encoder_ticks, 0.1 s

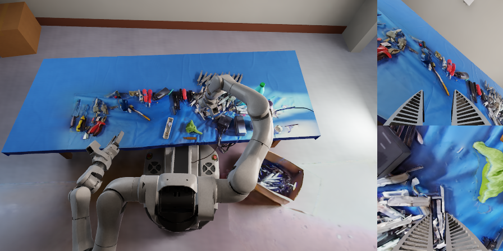R joints 22 -30 -124 -76 -50 53 19, 609 -134 62, 23 11 -97, -44 90 -1, 21. L joints 146 8 -55 -155 -100 42 15, 357 351 168, 89 -11 -45, 22 -74 63, 50. Camera -177 -26 1279, 48 -1 -88, 2 -100 2
2295,1710,641,1188,1483,2653,2264,21,3711,2144,1419,288,910,2527,2221,50

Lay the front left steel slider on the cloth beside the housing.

2290,1707,644,1184,1480,2643,2264,22,3711,2144,1419,288,910,2527,2221,51
